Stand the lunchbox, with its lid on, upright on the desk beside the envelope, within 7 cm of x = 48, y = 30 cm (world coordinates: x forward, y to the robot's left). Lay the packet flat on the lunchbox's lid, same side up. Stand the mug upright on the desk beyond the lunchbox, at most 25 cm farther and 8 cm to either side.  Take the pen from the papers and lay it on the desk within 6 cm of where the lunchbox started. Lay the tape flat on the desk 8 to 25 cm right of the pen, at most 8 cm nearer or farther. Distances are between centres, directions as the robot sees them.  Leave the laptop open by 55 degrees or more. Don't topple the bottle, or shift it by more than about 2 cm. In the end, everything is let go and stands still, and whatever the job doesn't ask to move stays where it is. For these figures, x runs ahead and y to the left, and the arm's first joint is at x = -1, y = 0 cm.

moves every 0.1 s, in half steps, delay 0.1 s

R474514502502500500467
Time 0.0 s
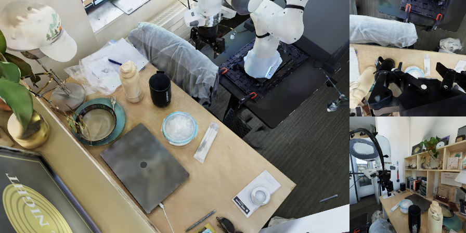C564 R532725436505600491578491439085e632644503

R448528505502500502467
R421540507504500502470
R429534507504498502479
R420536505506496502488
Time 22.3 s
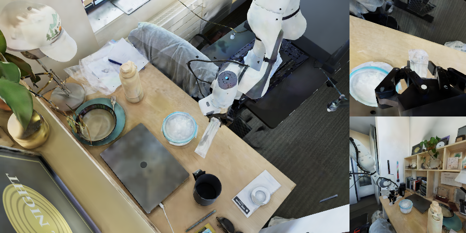C564 R545781384500600501587500450048e596641457

R431414520500530500490
R413466518500528500490
R409508516502522500490
R411540512502520500490
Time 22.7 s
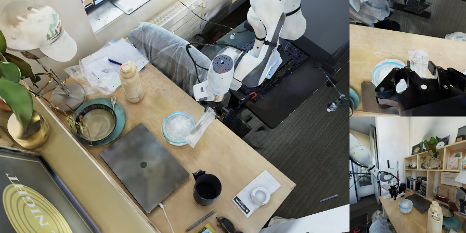C564 R538767387500600499579499439048e600638467

R418552503502516500490
R424552493500514500490
R433548488498512502490
R445534482498508502490
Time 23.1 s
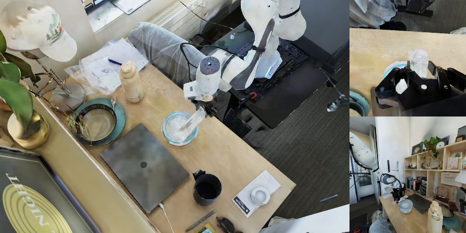C564 R528774392501600502573501432048e595640461

R457528479496506500490
R465524478496506500490
R469524478494506500490
R473524478494506500490
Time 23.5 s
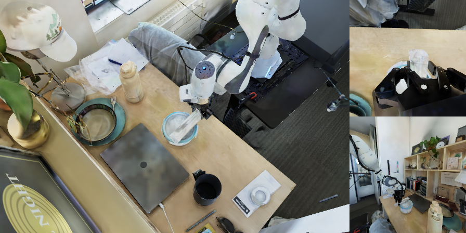C564 R525779392500600503571502430048e591642457

R475522478494506500490
R475522478494504500490
R475520478494504502490
R475518480494504502490
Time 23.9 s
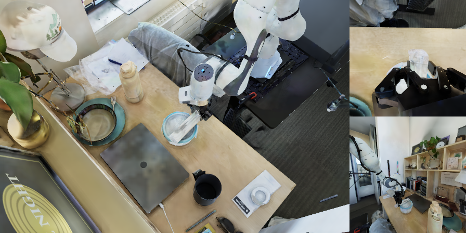C564 R524782392500600503571502429048e590643455

R475512480494504500490
R477508480494504500490
R477504480494504500490
R479504483494504500490
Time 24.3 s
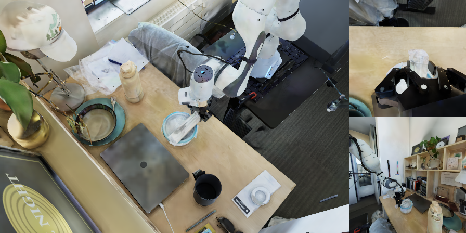C564 R524783392500600503570502429048e589643454

R479504483494504500490
R479504483494504500490
R481504483
R487502487
R495502492
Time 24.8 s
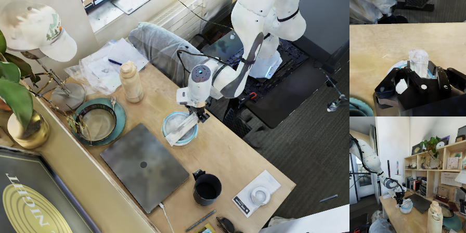C564 R522784391500600501568501427048e588644453

R500500494
R504498498
R504498500
R504498502
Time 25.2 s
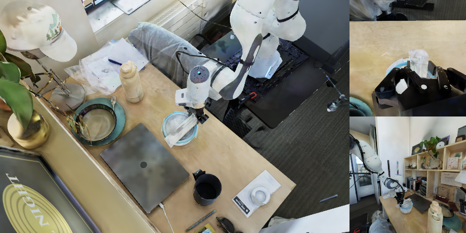C564 R521784389500600500569500427048e587644452

R504498502
R504498502
R504498502
R504498502
R502498502
R502498502
R502498502
R502498502
R502498502
R502498502
R502498502
R502498502
R502498502500500500520
R502498502500500500520
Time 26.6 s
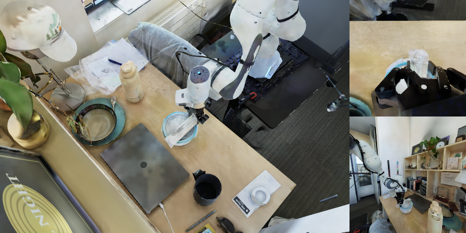C564 R521784389500600500569500428048e587644452

R492468503500510500520
R482438505500518500514
R457430507500534500506
R437432510502546498500
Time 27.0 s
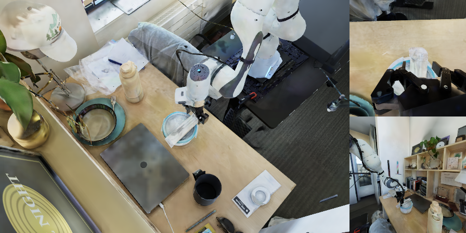C564 R519781389500600499566499425068e588644454

R417446513504554498500
R407462512504558496500
R429480505506544496500
R426490501506542496500
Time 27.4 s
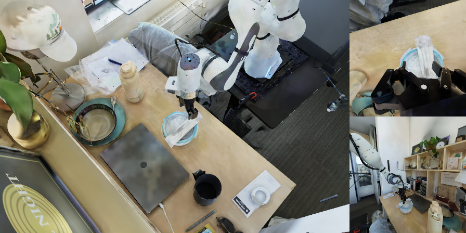C564 R509771392499600497546498411068e588643457

R420496499506546496500
R432502498506538496500
R424502499506542496500
R418504501506548494500
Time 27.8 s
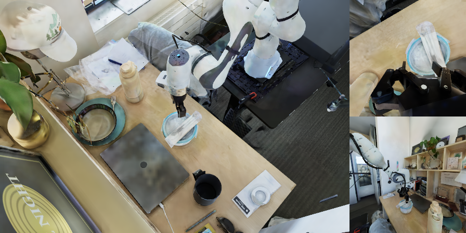C564 R501768393499600497531498405068e586644456

R412510500506554494500
R410516500506558496500
R416530500508558497500
R424542499508560495500
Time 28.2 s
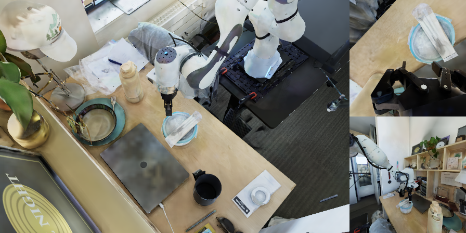C564 R489767394499600497504497400068e580647452

R436556496508560495500
R442566494506560494500
R454580495506560496500
R460586493506556498500
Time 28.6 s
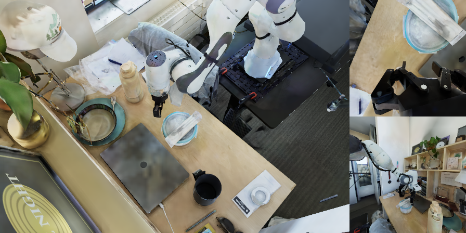C564 R482772395500600497479497402068e575651447

R468570494506542500500
R472568492506528500500
R477560490506518502500
R479556491504512502500
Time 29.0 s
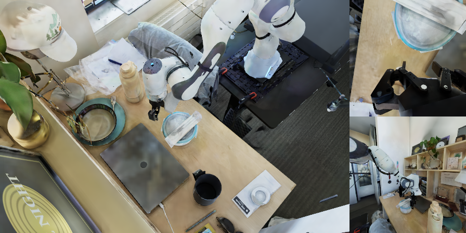C564 R480782395501600498458499409068e571656442

R481552491504508502500
R483548491504506502500
R483542489504506502500
R483538489504506502500
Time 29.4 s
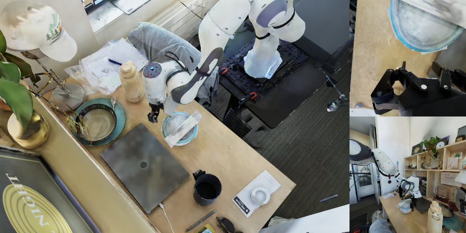C564 R479788395501600498455499411068e569658440

R485536489504506502500
R485536489504506502500
R485536489504506502500
R487532487
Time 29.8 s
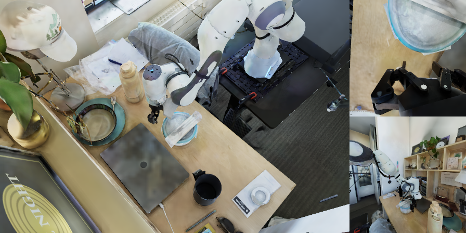C564 R479791396501600499454500411068e568660439

R487526487
R487520487
R487518487
R487516487
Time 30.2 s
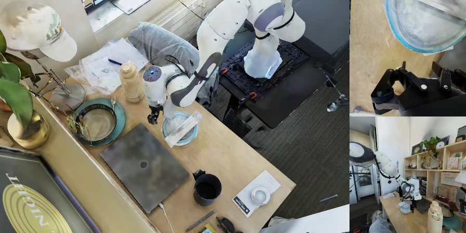C564 R479792396501600499453500412068e567661438

R489516487
R493514491
R496508496
hold
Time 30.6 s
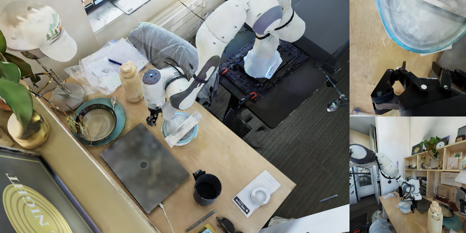C564 R477794394501600500452500412068e566663437

hold
R500494504
R502494504
R502496504
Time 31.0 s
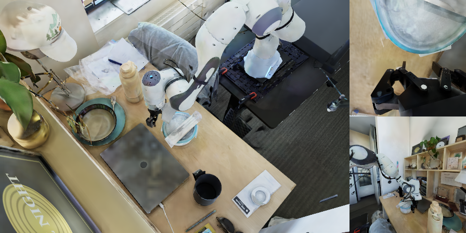C564 R477795393500600500452500412068e566663436

R502496506
R502496506
R504496504
R504496504
R504496502
R506496502
R506496502
R506498502
R506498502
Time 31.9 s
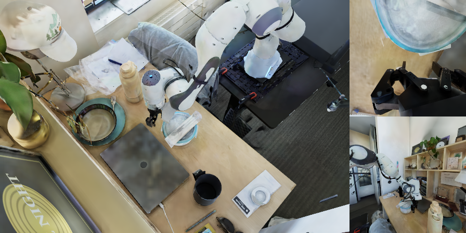C564 R477794394500600500452500412068e566663436

R506500504
R504500504
R502500504
hold
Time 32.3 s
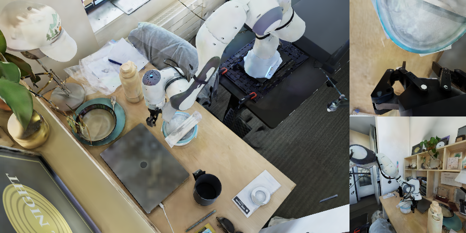C564 R477794394500600500452500412068e566663436

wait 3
R515500491
R529502482
R544502473500498500500
R550502469
R563502462
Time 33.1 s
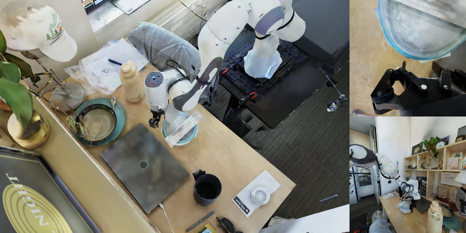C564 R481795392502600501453501412068e568662436

R571500459
R558500468
R569500462
R575500459
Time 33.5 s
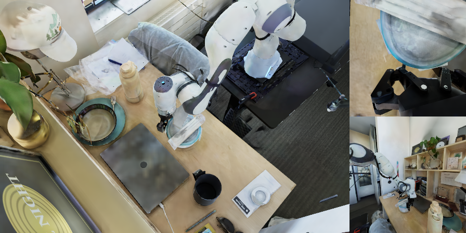C564 R490795387501600501454501411068e572660435

R567500462
R575500459
R581500455
R571500461
